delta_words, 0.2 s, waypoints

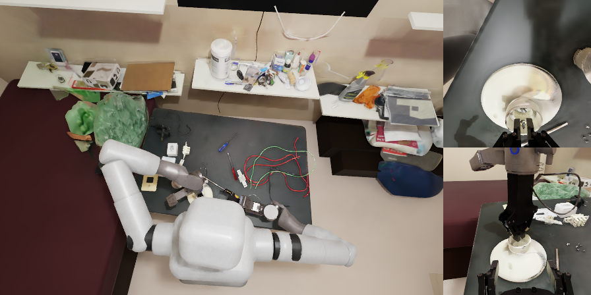R 12 1138 168, -94 21 28, 29 0 96, 70. L -97 1167 198, 0 100 -1, -47 0 88, 8. Camera 1238, 2 93 36, 100 -2 0

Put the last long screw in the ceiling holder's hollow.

R right 0 tipaway 0 open 1 L right 1 down 8 near 1 tipaway 0 close 8
